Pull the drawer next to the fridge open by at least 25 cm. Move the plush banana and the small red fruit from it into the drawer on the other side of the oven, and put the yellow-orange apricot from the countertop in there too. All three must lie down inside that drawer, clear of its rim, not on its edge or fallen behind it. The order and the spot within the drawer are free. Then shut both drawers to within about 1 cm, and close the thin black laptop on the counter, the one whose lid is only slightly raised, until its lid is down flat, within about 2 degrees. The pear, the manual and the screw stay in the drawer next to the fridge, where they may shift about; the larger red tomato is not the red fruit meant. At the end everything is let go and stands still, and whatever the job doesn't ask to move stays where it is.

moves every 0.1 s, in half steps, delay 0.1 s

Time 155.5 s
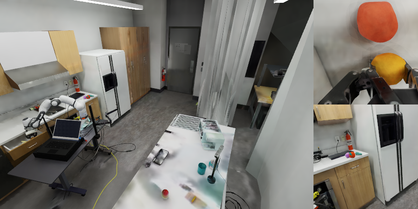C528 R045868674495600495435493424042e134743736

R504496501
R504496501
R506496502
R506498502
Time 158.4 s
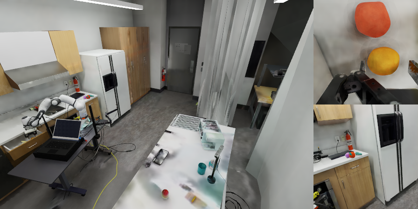C528 R045859674494600494434492425069e136738737

R552366484506488499500
R575384463509482501500
R591402450511478502500
R602418440515476503500
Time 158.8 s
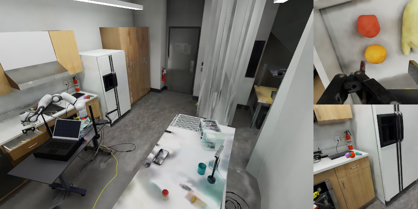C528 R050840670493600496437492422069e142726737

R603426434516474505500
R600430436517474507500
R594428437518476509500
R581434446516480508500
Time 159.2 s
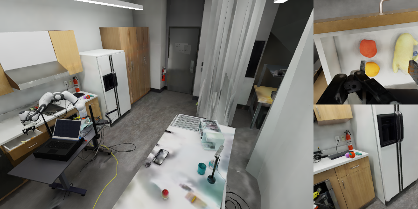C528 R065828658492600500448496415069e151717734

R571440454514482507500
R544460474510488507500
R518480490508494506500
R501494503507498504500
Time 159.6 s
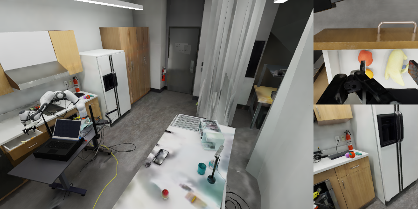C528 R076820650489599504456499410069e158711731

R493500507505500503500
R492500504
R491498503
R493498500
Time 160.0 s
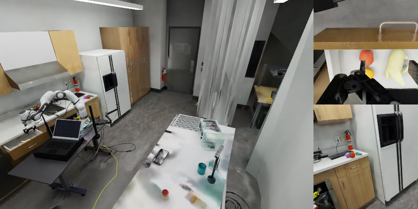C528 R077820651488599505456499410069e159711731

R494498498
R495498497
R496498495
R497498493
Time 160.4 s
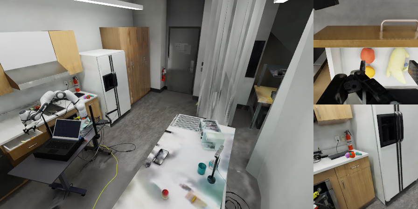C528 R076820652487599506456500410069e159711731

R497500493
R499500494
R499502494
R501504496
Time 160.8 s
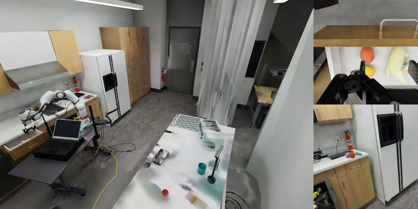C528 R076819651487599506456500410069e159711731

R499504497
R499506497
R498504499
R498504499
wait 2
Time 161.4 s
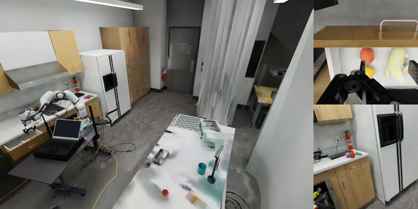C528 R076819651488599506456500410069e158711731

hold
hold
R513518480503500499460
R528534461506500502460
R530538458508500503460
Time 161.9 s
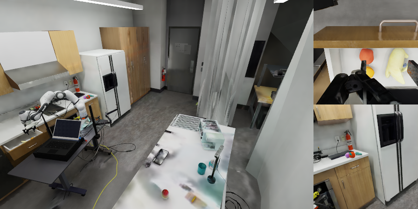C528 R077820650488599506456500410063e158712730

R535548447509502504460
R536552445509502504460
R534556441511504505460
R523544458509502504470
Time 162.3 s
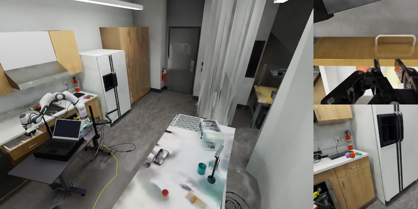C528 R083827642487599510456503410025e157716725

R510556466508502503479
R498568477507502504488
R492582480507502504500
R481592490505502503500
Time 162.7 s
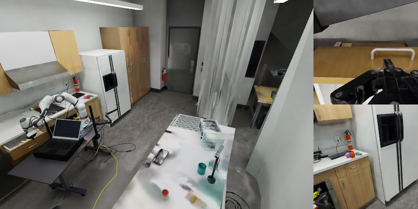C528 R087836637486598514455506411000e156722719

R470596495
R465584499
R457558503
R453532505
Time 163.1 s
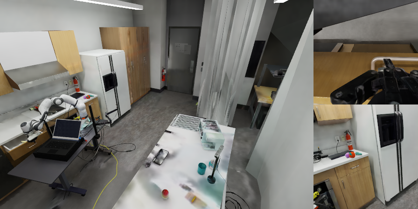C528 R084850638487598517453509412000e152729716

R455510504497496505500
R456500505498496503500
R442498515498494503500
R429500525499492502500
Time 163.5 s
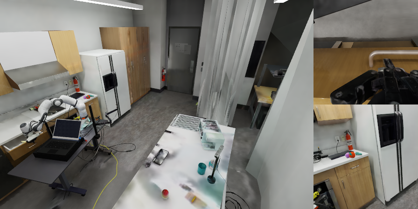C528 R079852640486598517451508413000e150733715

R416502533497492501500
R399502544499492502500
R411502537499494502500
R407502539500494500500
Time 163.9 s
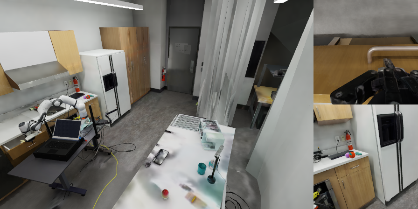C528 R070852644486598516452507413000e148735717

R407502539500494500500
R428502529500494500500
R423502533500494500500
R416502536501494498500
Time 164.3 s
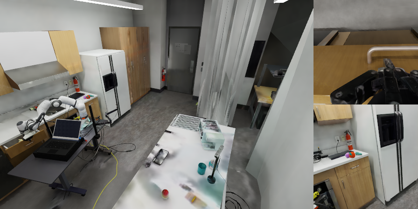C528 R059852649485598516452507413000e144739719

R431500529501494498500
R420500534501494498500
R413502538500492500500
R427502531500492500500
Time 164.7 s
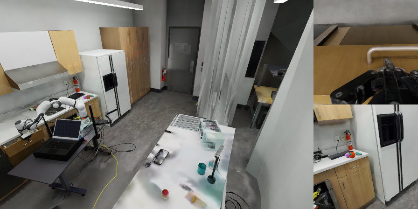C528 R050852654485598516452507413000e141744720

R423502533502494504500
R423502533504494508500
R424502531508494513500
R424502531510492518500
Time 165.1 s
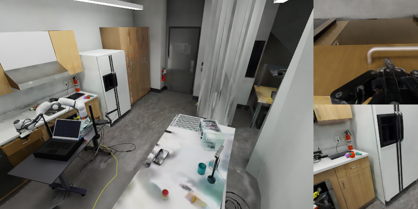C528 R040852659484597517451507413000e139750720

R427502531513492523500
R430500526514492526500
R444498516512492522500
R449498512511494524500
